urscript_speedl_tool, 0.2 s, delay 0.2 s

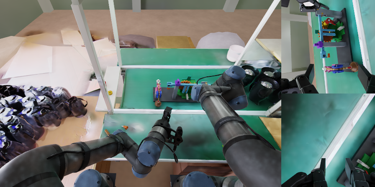R 382 720 529, -15 98 16, -53 -22 82, 34. L 144 644 399, 41 43 81, -12 90 -42, 72. Camera 914, -1 76 65, 100 1 0

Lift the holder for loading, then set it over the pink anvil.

speedl(in_tool([0.004, -0.021, 0.006, 0.02, -0.03, -0.13]), a=5) # right
rq_move(157) # right
speedl(in_tool([0.000, 0.000, 0.000, 0.00, 0.00, 0.00]), a=5) # left
rq_move(47) # left
